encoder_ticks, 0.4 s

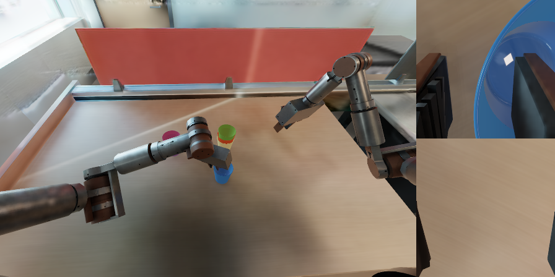R joints -45 60 83 -95 49 119 5, 661 -311 193, 19 23 -95, 46 -88 -12, 43. L joints -131 -106 151 -80 -21 95 -54, 558 -46 77, 20 -22 -95, -46 -88 11, 22. Torso joints 465. Base. Head 0 47. Camera 153 1 678, 67 -3 -74, -2 -100 2
1538,2726,2990,963,2610,3397,2101,43,562,845,3768,1138,1810,3126,1433,22,465,0,0,2048,2048,2583

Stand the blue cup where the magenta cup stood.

1538,2726,2990,963,2610,3397,2101,44,561,843,3769,1137,1811,3131,1433,44,465,0,0,2048,2048,2582
